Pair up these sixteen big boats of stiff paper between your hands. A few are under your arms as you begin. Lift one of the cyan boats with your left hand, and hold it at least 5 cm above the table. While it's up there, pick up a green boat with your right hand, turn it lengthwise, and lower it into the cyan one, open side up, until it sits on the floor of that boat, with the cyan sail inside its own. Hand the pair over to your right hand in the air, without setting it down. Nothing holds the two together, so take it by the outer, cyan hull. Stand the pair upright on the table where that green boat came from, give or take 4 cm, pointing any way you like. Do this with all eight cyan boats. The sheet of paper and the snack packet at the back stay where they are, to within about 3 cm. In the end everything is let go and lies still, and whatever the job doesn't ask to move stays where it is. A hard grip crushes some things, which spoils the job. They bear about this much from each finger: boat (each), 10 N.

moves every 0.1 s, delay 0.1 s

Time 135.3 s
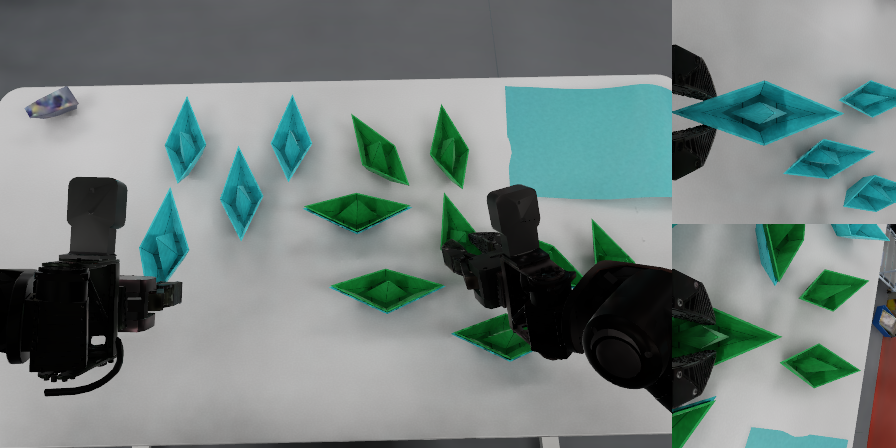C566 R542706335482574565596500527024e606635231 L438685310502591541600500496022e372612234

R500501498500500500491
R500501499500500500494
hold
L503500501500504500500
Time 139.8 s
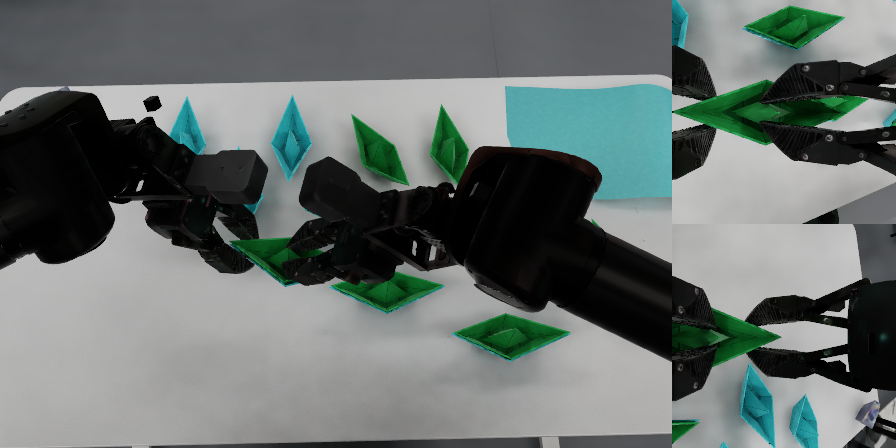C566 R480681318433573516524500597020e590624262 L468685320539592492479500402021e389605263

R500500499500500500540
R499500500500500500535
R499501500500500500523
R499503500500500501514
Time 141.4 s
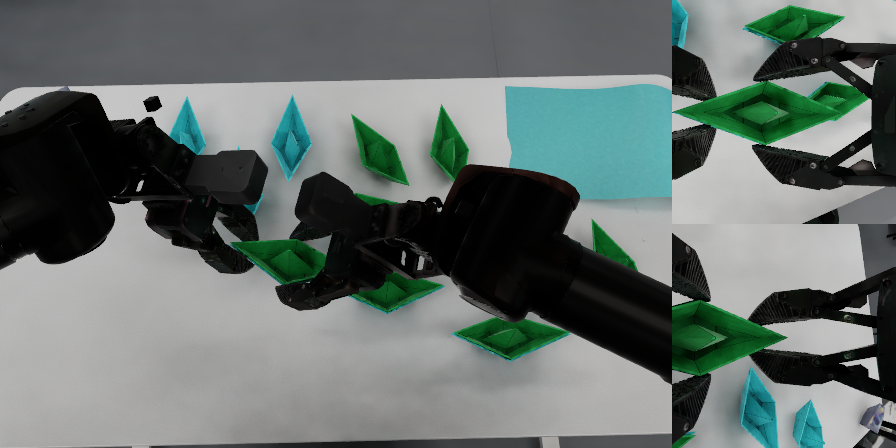C566 R477688318432571516524500597067e588627261 L468685320539592492479500402021e389605263

L492499501500500500517
R500500500500500500507 L485498503500500500517
R506500502 L474498507500495498513
R512500504 L469497509500492496505
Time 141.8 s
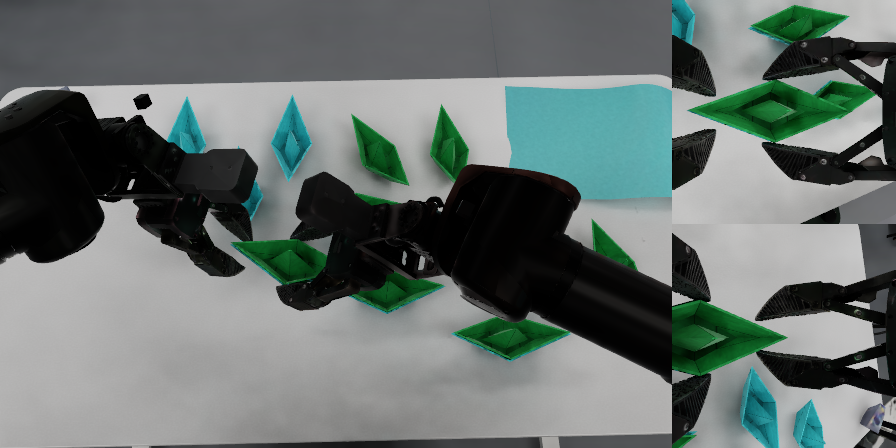C566 R478688318432571516524500597067e589627261 L465685320540591492479500402034e387605261

R530500509 L479498510500484491500
R542500512500501499500 L493499509500477487500
R558501518501502498500 L499501507500473487500
R563498520501502498500 L501501508501470488500
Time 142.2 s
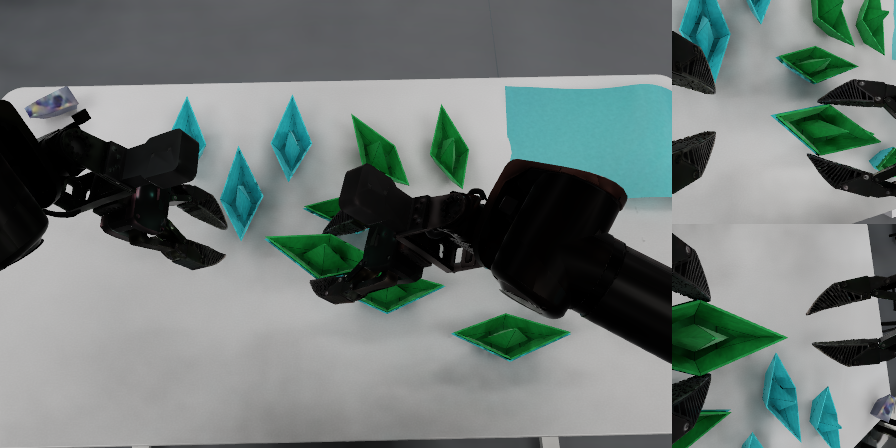C566 R491688321432571516524501597067e596624257 L459684325553584504506501400037e381605253

R570500523501503498500 L502501507502469490500
R568499523501502498500e525489480 L501501506503469492500
R567503521500503498500e519493482 L502500505502470495500
R561507518500503499500 L502501505501470497500e500515489
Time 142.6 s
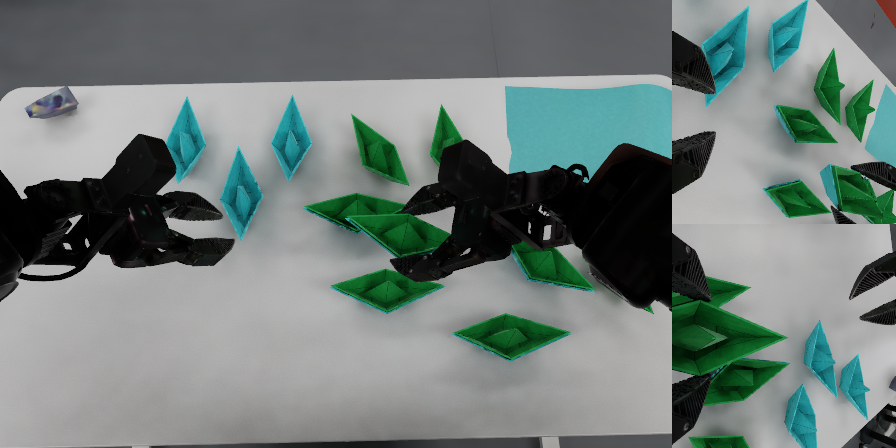C566 R518688328434573518525499597067e607618250 L459684330555576534551501414037e376608245

R549522514 L503500506500470500500e505520497
R537534511 L504501505498470500500
R519543503 L505499507496471501500
R508545499 L504501507493470503500
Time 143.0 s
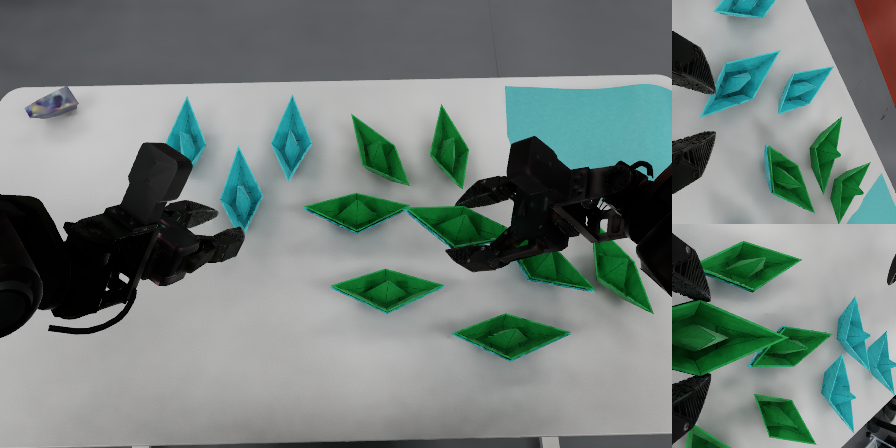C566 R536697333435573520527498596067e609619246 L459685333534577555584501446037e379616245

R500534497 L505501508490470503500
R501525498 L505501508488470502500
R500514501 L503500509488473501500
R499508500 L503499509488477499500
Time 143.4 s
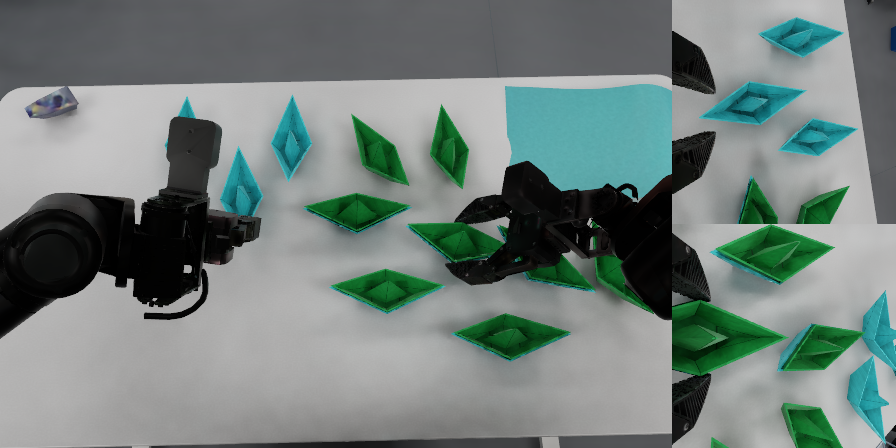C566 R537709333435573519527499596067e606623247 L460686335505586551599501488037e391625254

R499503500500501500514 L501506507491484499500
R499502500500501500512 L501512506495491499500
R499502499500500500509 L499518502497496500500
L499520500
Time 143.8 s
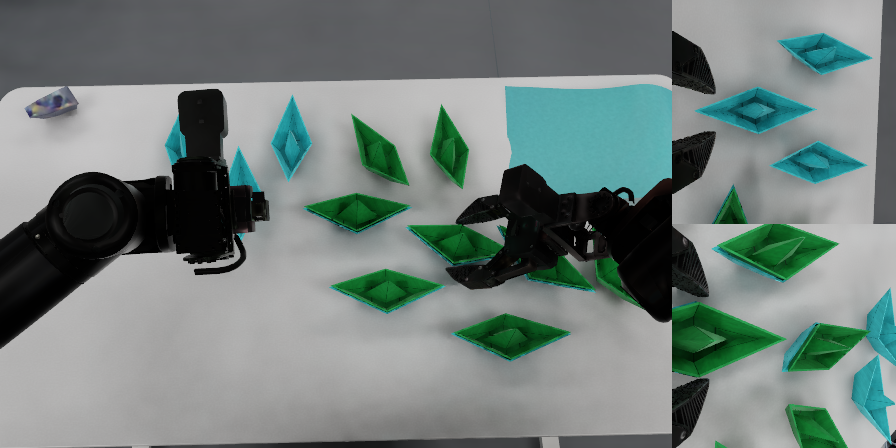C566 R537710333435574520528499596077e605624247 L461689338497591541600500508037e399628259

L499513499
L500504499e497496501
Le497495501
L498499501
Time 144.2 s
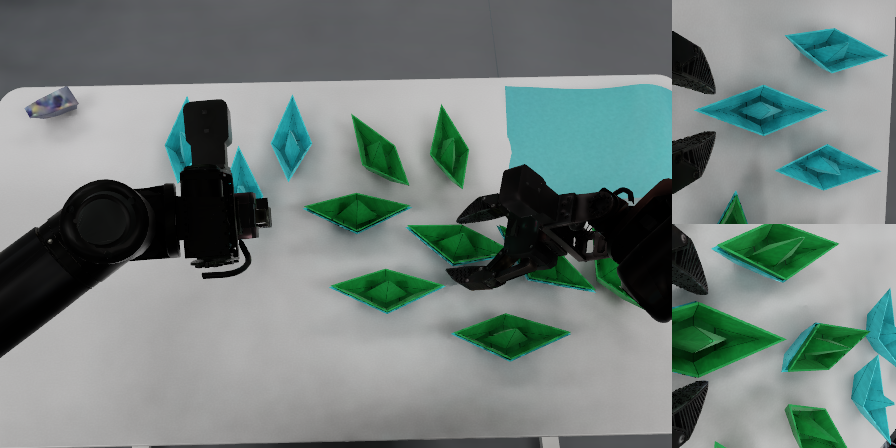C566 R537710333435573520528499596078e605624247 L461693337496592540600500509037e399628259

hold
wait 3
R500492500 L500504502
R500484500 L499510503
R499465504500501500495 L498522505
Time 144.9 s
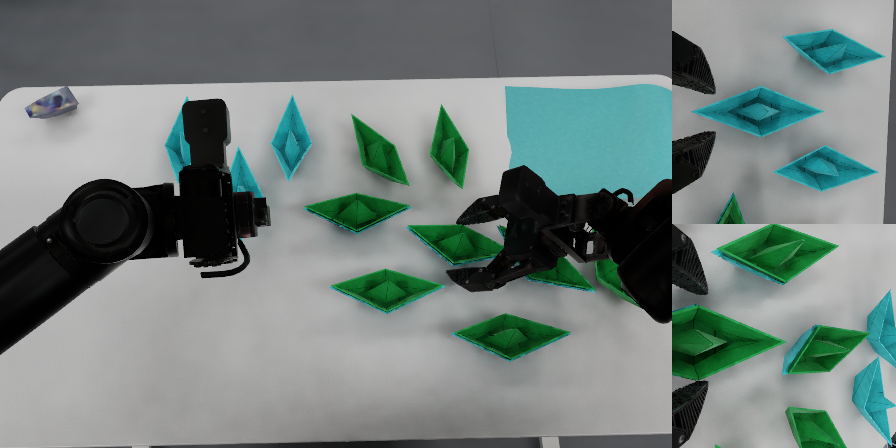C566 R537709332435574519528500596078e606623247 L461695339496591541600500509037e400629260

R497449508501503500495 L498531506
R487448523502510500495 L498530502499499501495
R479456534502516500495 L499525500500499501495
R466472546501522501495 L501516499500500500495
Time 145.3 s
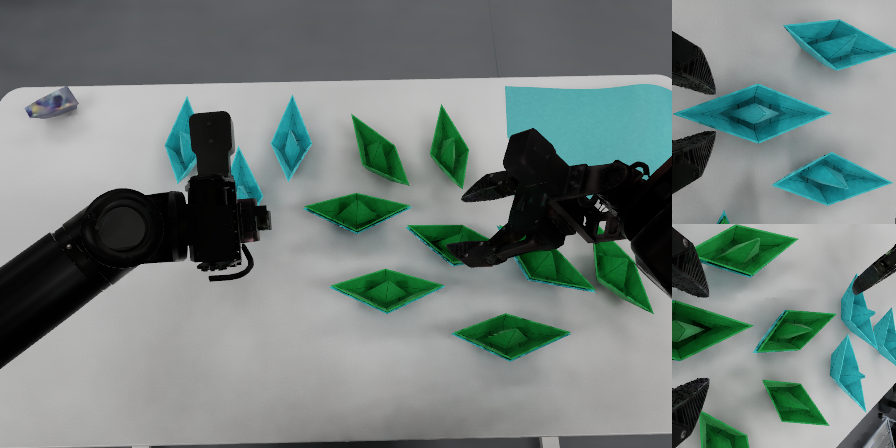C566 R535694338439575526540500592074e607619248 L460704341496591541600501509035e402630260

R460484557501528501495 L500510497499500500495
R457492555500529501495 L500504499499500500495
R460493553500528501495e435527528 L500503499499500500495
R469495540500521501495e445520520 L501502499500500500495
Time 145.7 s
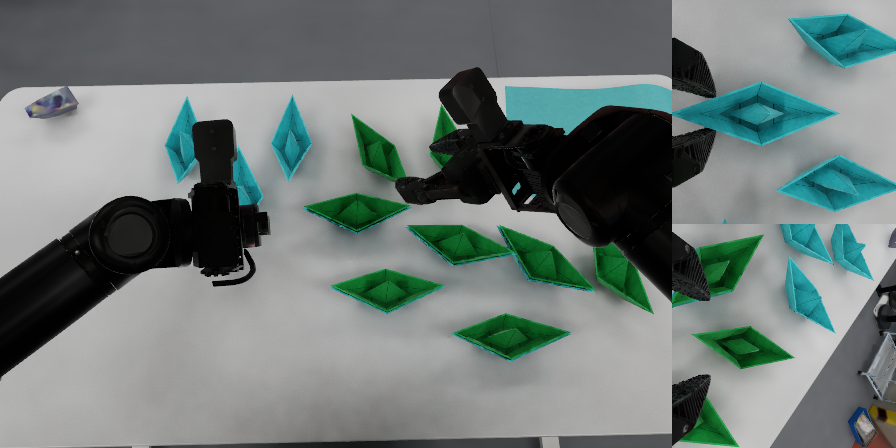C566 R520689363459575552576497565068e590626260 L460707340495591540600501509029e402631259

R475498525499514503495 L501501500500500500495
R491507513499507501495 L501501499500500499495
R497511505500502501495 L501501499500500499495
R501507502500501500495 L500501499500499500495
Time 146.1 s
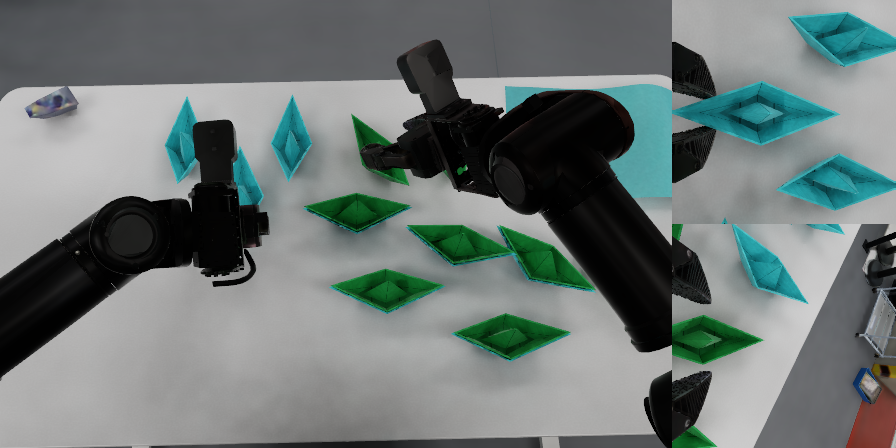C566 R514690370464574556584499555063e577630265 L460707341496591541600500509025e402631259

R500504498499500500495 L500501499500499500495
R499499500500500500495 L500495499500500500508e497495502
R500499500500500500495 L500490499e496493503
R500499500500500500495 L499474502
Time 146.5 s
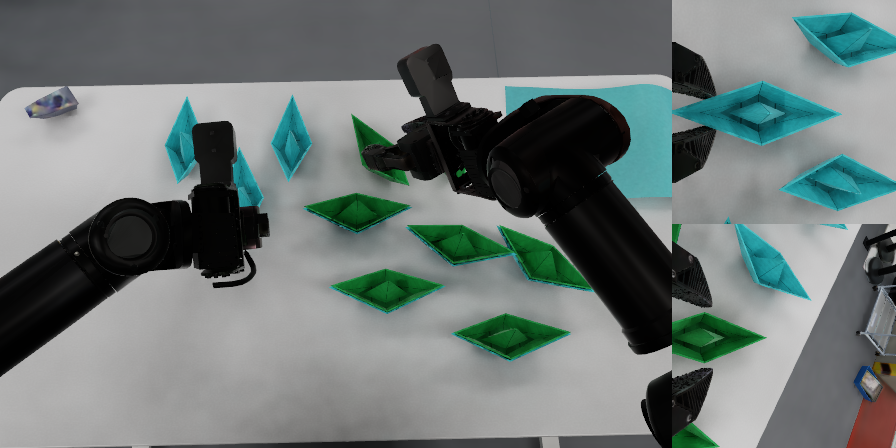C566 R515692370464574556584499554057e577631265 L460707340496591540600500509025e402630259

R500499500500500500495 L500461503
R500499500500500500495 L501454505
R499499501500500500495 L501454504
R500499501500500500495 L500467503
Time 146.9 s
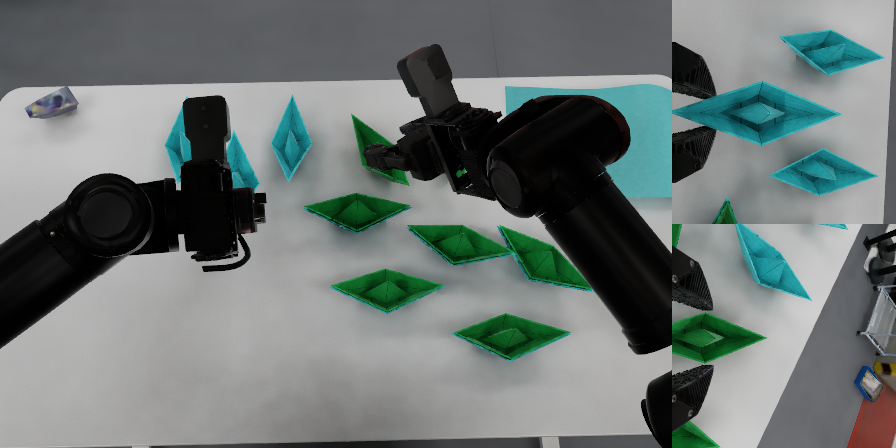C566 R515692370464575556584499554052e577631265 L460693339496592540600501509025e400626261

R500499501500500500495 L500478504
R500499500500500500495 L500490502
R500500500 L500494503e497492503
L499497501e497493503
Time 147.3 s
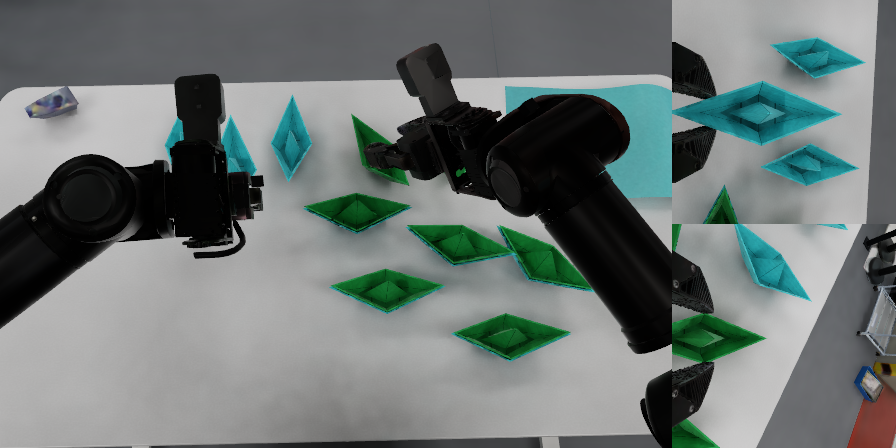C566 R514692370464575556584499554046e577630265 L461686340496591540600500509025e398624262

L499497501
L500499501
L500498502
hold
hold
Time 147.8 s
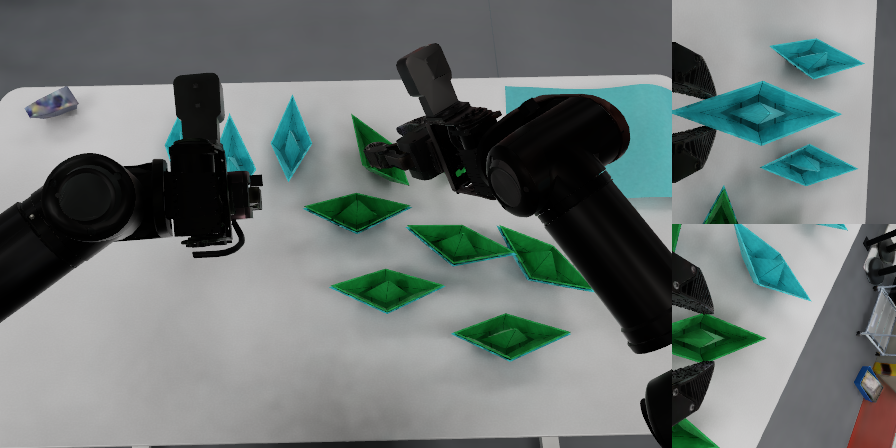C566 R514692370464575556584499554045e577630265 L460685340496591541600501509025e398623262

hold
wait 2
R499505502500500500495 L500500500500500500506
R498511503500500500495
R496523504500500500491
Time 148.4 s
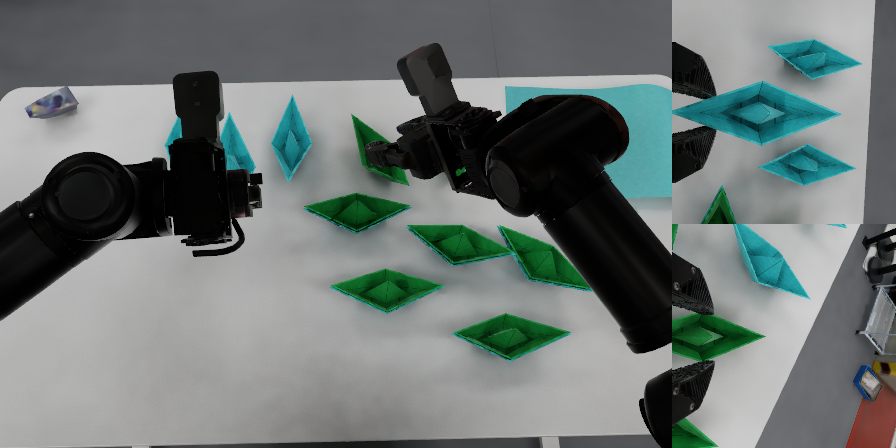C566 R514693371464574557584499554043e576631265 L460685340496591541600500509025e398622263

R495531506500500500491
R496532501499500500491 Le496490503
R498528498498500500491 Le496488504
R499518498499500500491 L498500500
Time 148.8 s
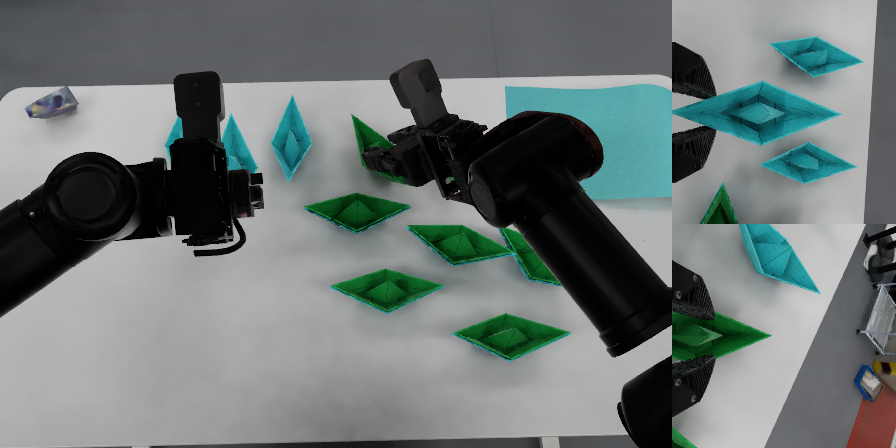C566 R513703374464574557584499554033e572632266 L460685340496591541600500510025e397621263

R500511498499500500491
R499505498499499500491 L501501498499503500500
R499503498500500500491 L501500497499507500500
R499500499500500500491 L501499496500514500500e490483501
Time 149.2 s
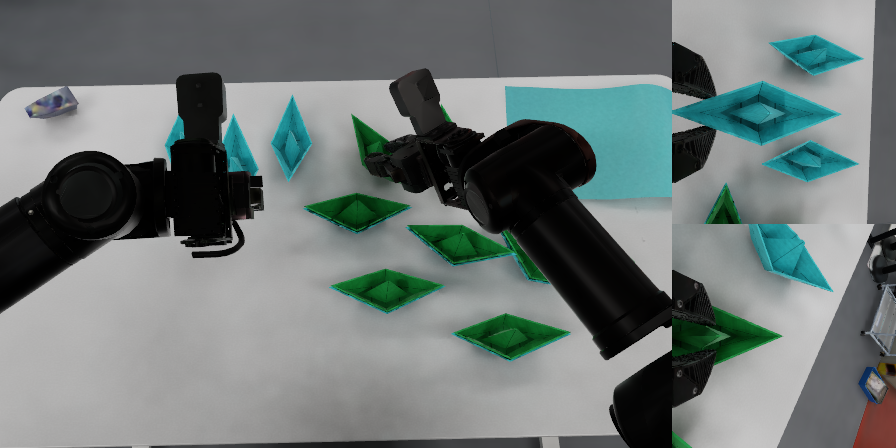C566 R513706373464574557584499554021e571633266 L461685340498591540600500504025e396618264

R499501498500500500492 L501500494500520500500e489481501
R499501499500500500495 L501499491500526501500
L502500490500529501500
R500493499 L501499490500530501500
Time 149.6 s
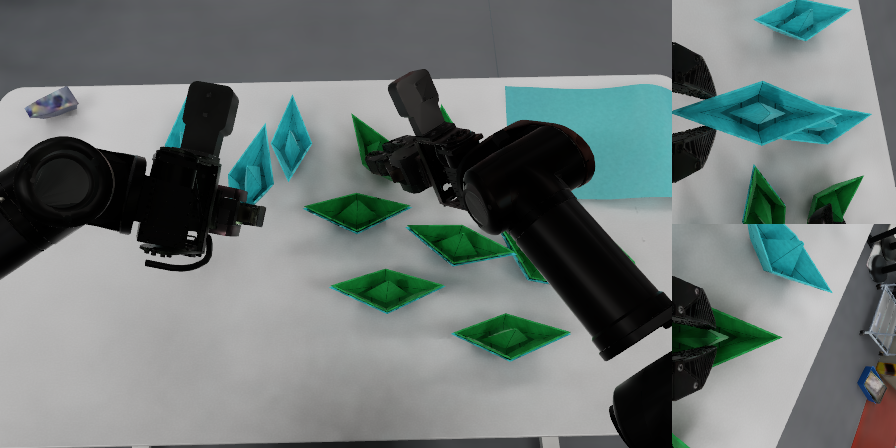C566 R513706373464574557584499554017e571633265 L463685336511591539596500472025e393614264

R500486499 L501498490499530501500
R500465501 L501498490499530501500
R500448502 L503498490500531501500
R496429499502497501500 L504498488500531501500
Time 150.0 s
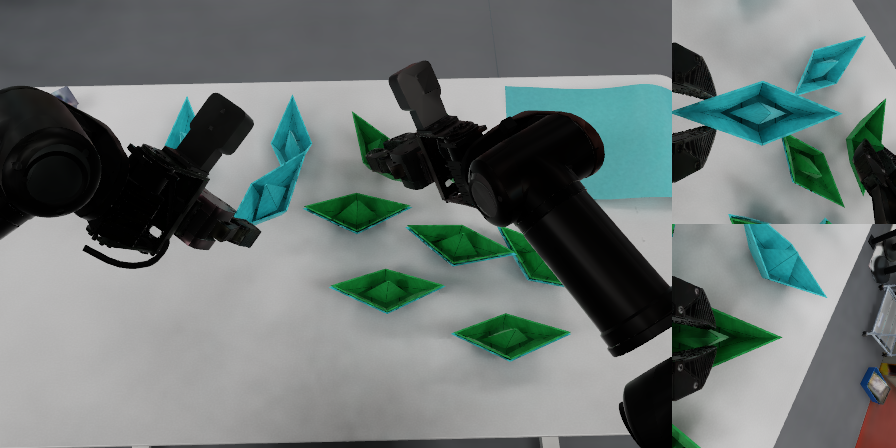C566 R513699371464575555584500554016e573631266 L465685332527592529574500432025e392608265

R493423490502494501500 L504498486500531501500
R487428473502487500500 L504499486500532501500
R481437458502481500500 L504500485500532502500
R477459444502477500500 L502502484500532502500
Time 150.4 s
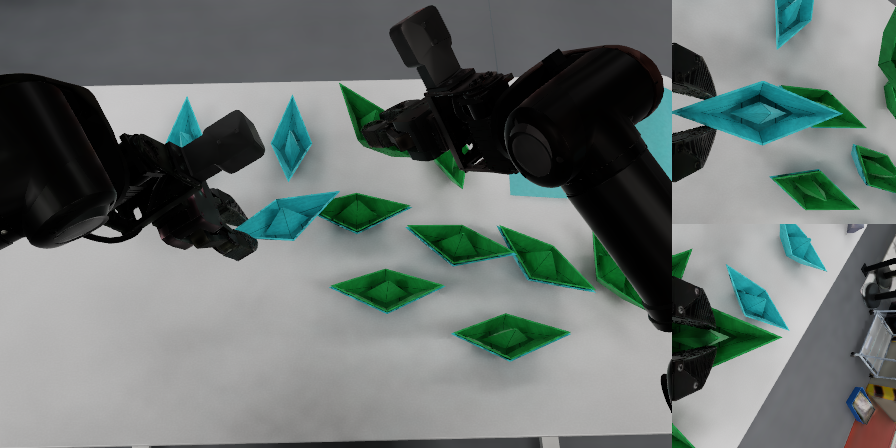C566 R507669360454575548573501568017e582624267 L468684326537592513530501405024e390601265

R474476437502475500500 L501502484499532501500
R474494431501473499500 L499502486499528502500
R474499432501473499500 L499502489499524502500e501499501
R477502438501477498500 L500502491499517501500e501502501
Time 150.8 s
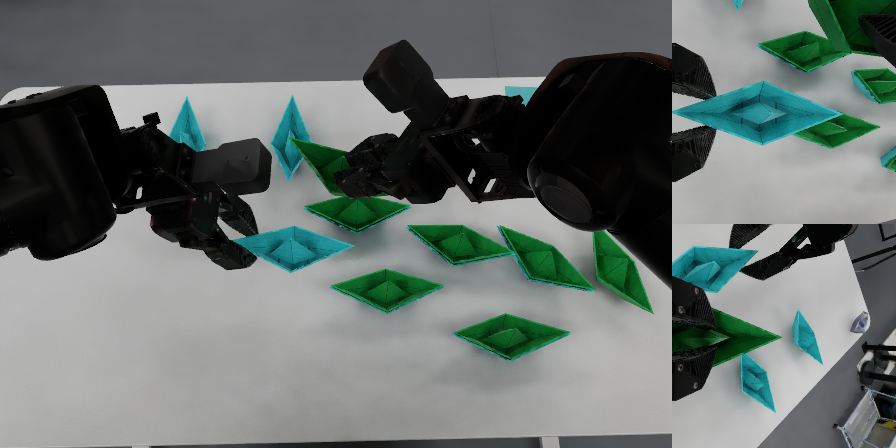C566 R496663336440574531547501588017e591620265 L469684322538593499493502400024e389597266

R479502445501479499500 L499503493499510500500
R484501462501485500500 L498502494499505500500
R490503477501491499500 L497501496
R489506491500496499500 L497500497
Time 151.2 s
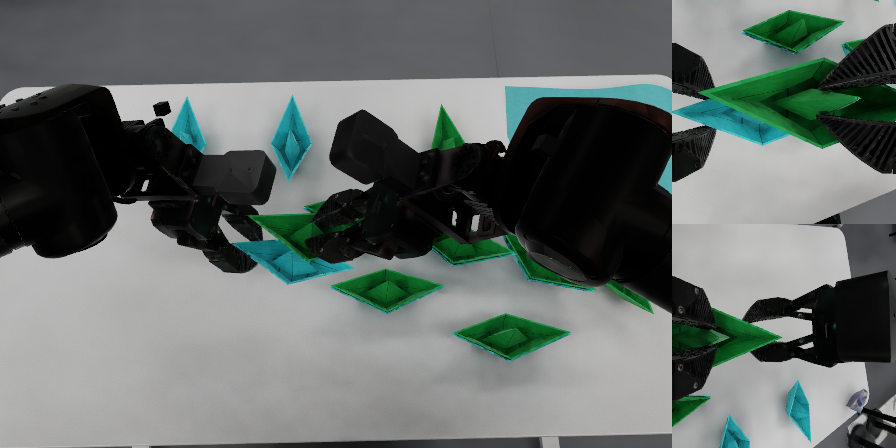C566 R488664317435574516523500597017e594618263 L469685321537593494480502402024e390598266

R486510499 L497500497
R487516502 L497500497
R488520501 L497501497
R492520500 L498501498
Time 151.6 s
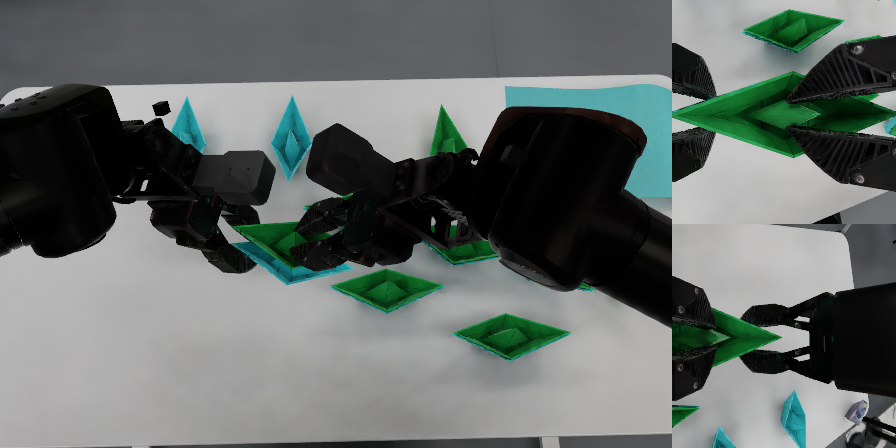C566 R483669317435574515521499598017e591619265 L469685320537593494480501402024e390597266

R495515499 L499500499
R498508500
R499504499
hold
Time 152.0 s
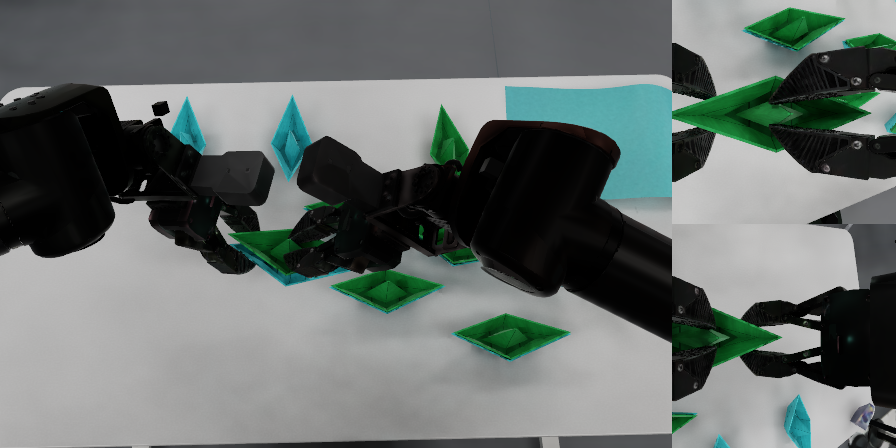C566 R481673317435574514521500598017e589621265 L469685320537593493480501402024e390597266

hold
R499504500
R499507500501501501500
R498513499
R499517499500501501500
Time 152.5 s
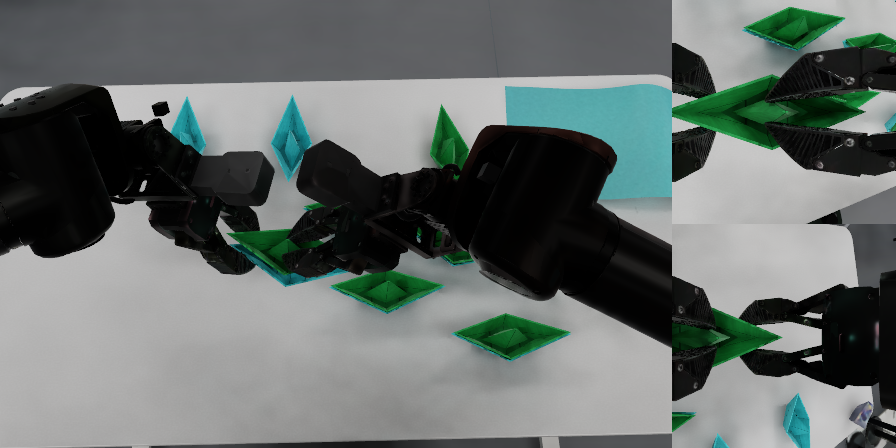C566 R481675317434573516522499598017e589623264 L469685320537593493480501402024e390597266

R499516499
R500515499
R501510500
R501506499
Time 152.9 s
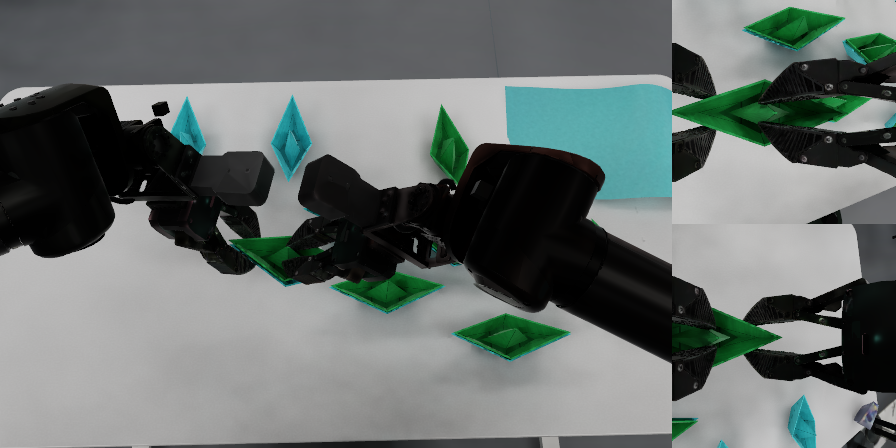C566 R480680318434573516523499597017e589625262 L469685320537593493480501402024e390597266

R500503499
R500502499
R500502500500501500540
R500502500500501500540
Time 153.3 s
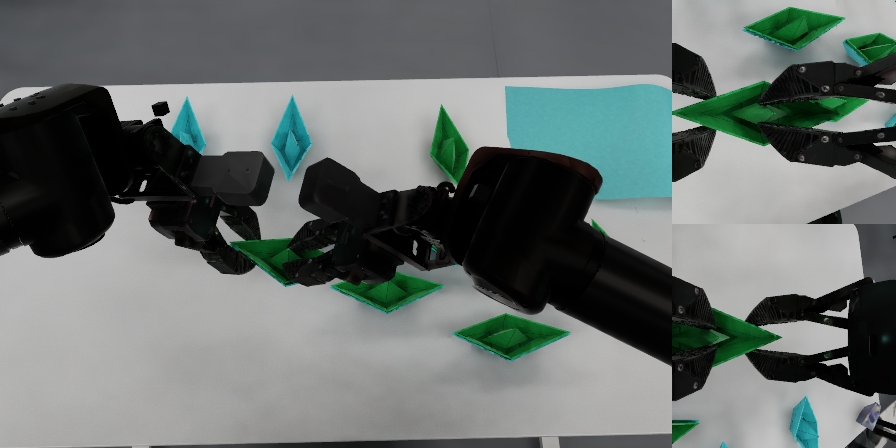C566 R480681317434573516523499597020e589625262 L469685320537593493480501402024e390597266

R500501499500500500540
R500499500501500500535
R499500500501500501523
R499502501500500502514
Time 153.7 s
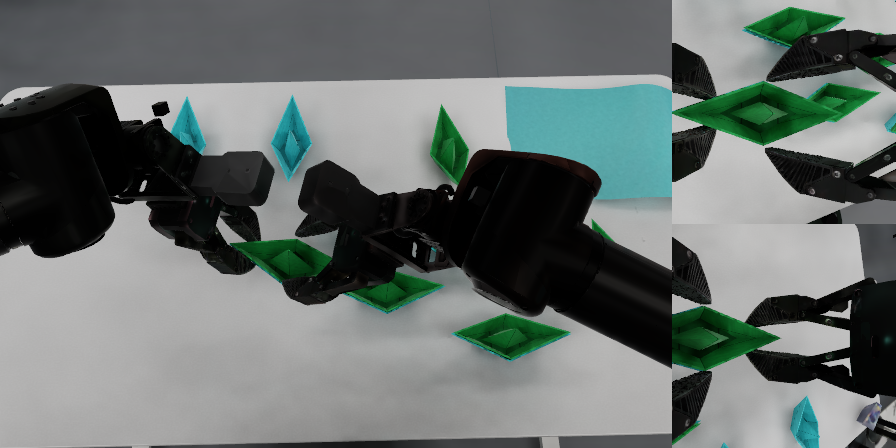C566 R480681317433573517523499597072e590626261 L469685320537593493480501402024e390597266

R498510501500500503505
R496516501500500503500
R496521498
R494519499499500502500
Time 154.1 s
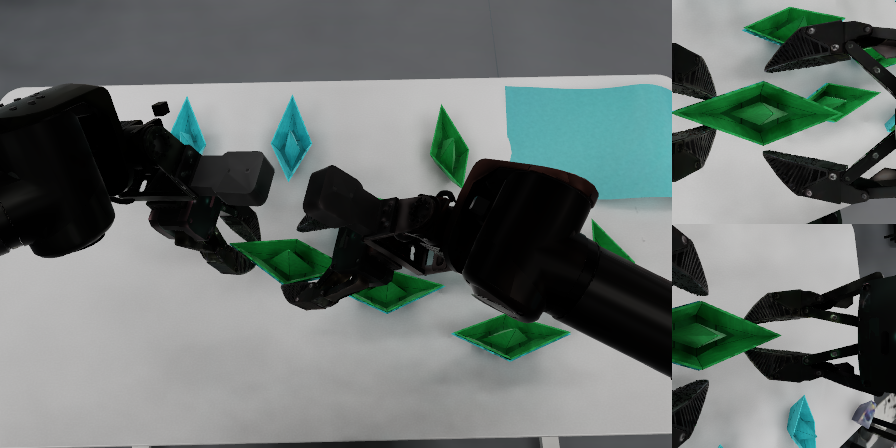C566 R479685318431570517523499597077e590628260 L469685320537593493480501402024e390597266

R496511498500500501495
R499506498500500500495
R499500499500500500495
R499500499500500500491
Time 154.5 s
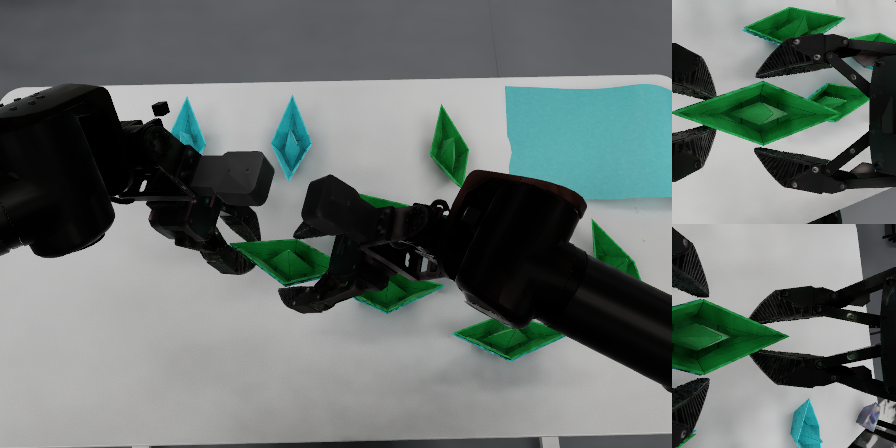C566 R478688318430570517523500597073e589629259 L469685320537593493480501402024e390597266

R499500500500500500491
R499499500500500500493
hold
hold
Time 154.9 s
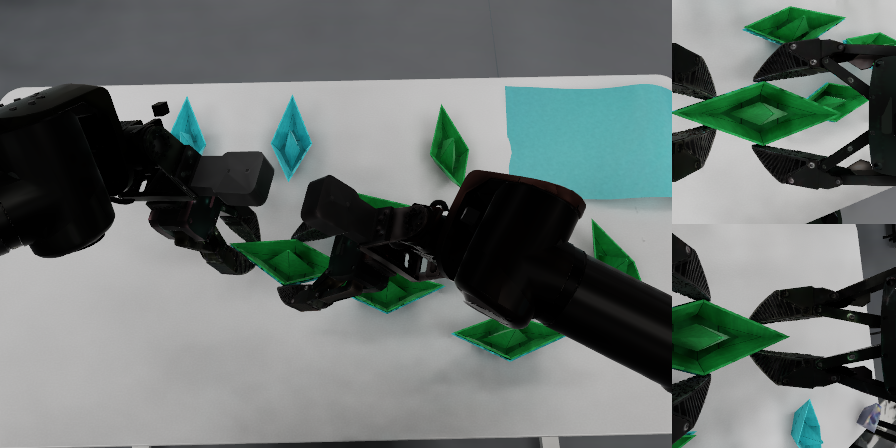C566 R478688318430570517523500597067e589629259 L469685320537593493480501402024e390597266

L493499501500500500514
R500499500500500501507 L487499502500500500514
R504500507500501500500 L474499507500496501511
R508501513500503500500 L467498510500494500500
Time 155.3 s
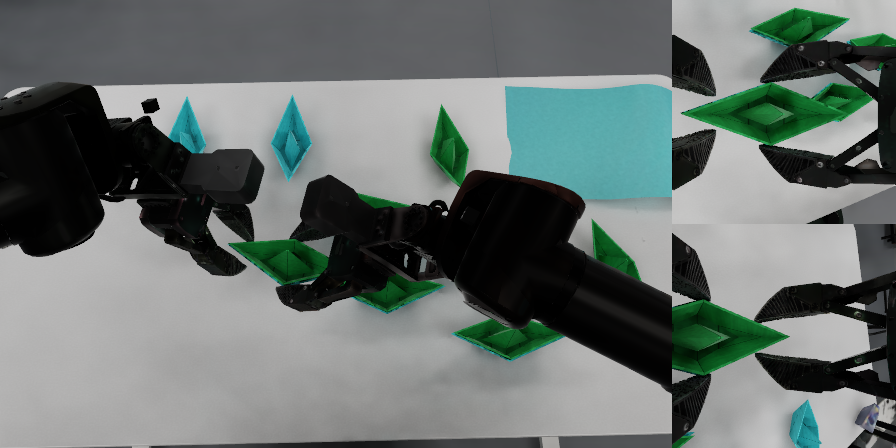C566 R478688318430569517523500597067e589629259 L465684321537593493480501402035e388597264

R517500530500507499500 L472499515500486500500
R523499543500510499500 L480500517500480500500
R530499557501513499500 L486501519500475500500
R533499563500514500500 L486502522500471500500
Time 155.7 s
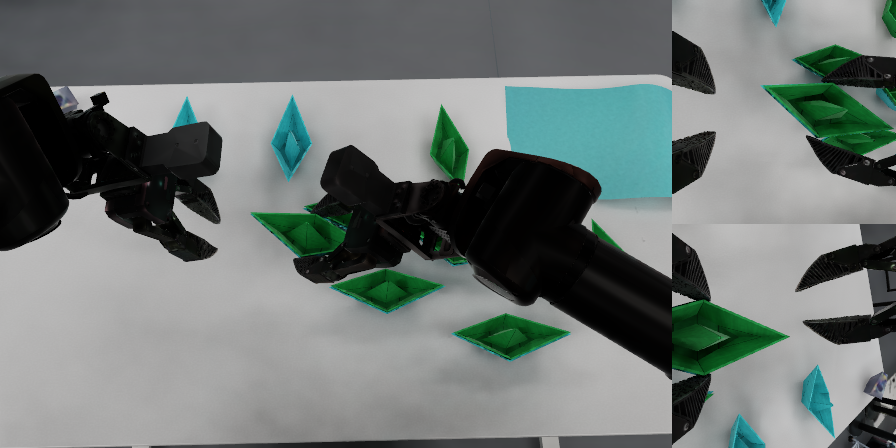C566 R485689331433570524533500594067e588628261 L455684328538593502504501400037e385597261

R536499566500515499500 L487501522500470499500
R536498566500516499500 L487501522500469499500e505516502
R534500563500515499500 L486501523500469499500e508520503
R534503562500514499500 L489501522500470498500
